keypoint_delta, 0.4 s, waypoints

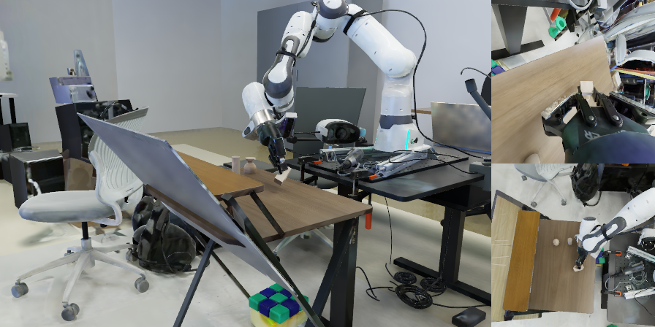R 126 324 1329, 31 74 -59, 7 -64 -76, 30. Camera 391, 0 22 97, 100 0 0

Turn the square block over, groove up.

R516499508461484465480525521
